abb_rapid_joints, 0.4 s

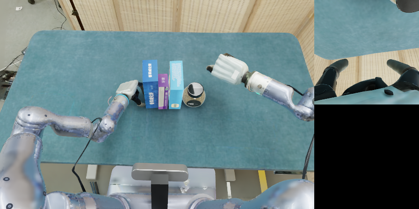R joints 41 -69 17 -73 61 -49 151, 500 -223 193, 61 -20 -77, 31 95 0, 67, tips 3 89 122, -9 146 136, -17 81 89, -32 82 77, -48 76 69. L joints -53 -105 -21 -72 25 49 31, 462 88 19, 1 -71 -70, 100 6 -4, 47, tips 12 89 123, 30 133 142, 39 79 103, 47 79 80, 66 76 77. Camera 7 -4 849, 46 3 -89, 4 -100 -1
T_ROB_R: MoveAbsJ [41.1,-68.9,17.2,-73.2,60.7,-48.7,151.4], vmax, fine, tool0;
T_ROB_R: g_MoveTo 67.1;
T_ROB_R: Set_thumb [3.1,89.4,122.1];
T_ROB_R: Set_index [-9.2,145.9,136.1];
T_ROB_R: Set_middle [-17.3,80.8,89.1];
T_ROB_R: Set_ring [-32.4,81.9,77.2];
T_ROB_R: Set_little [-48.4,76.5,69.2];
T_ROB_L: MoveAbsJ [-52.6,-104.7,-21.3,-71.9,25.0,49.0,30.9], vmax, fine, tool0;
T_ROB_L: g_MoveTo 47.4;
T_ROB_L: Set_thumb [11.5,89.0,122.5];
T_ROB_L: Set_index [30.0,133.3,141.8];
T_ROB_L: Set_middle [39.0,79.3,102.9];
T_ROB_L: Set_ring [47.3,79.5,79.8];
T_ROB_L: Set_little [66.4,75.5,76.9];

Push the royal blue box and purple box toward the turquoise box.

T_ROB_R: g_MoveTo 73.8;
T_ROB_R: Set_thumb [3.2,89.9,121.6];
T_ROB_R: Set_index [-9.2,145.6,136.2];
T_ROB_L: MoveAbsJ [-48.1,-94.2,-20.7,-81.7,25.9,48.1,30.2], vmax, fine, tool0;
T_ROB_L: g_MoveTo 85.0;
T_ROB_L: Set_thumb [13.5,81.6,129.2];
T_ROB_L: Set_index [28.1,147.0,141.8];
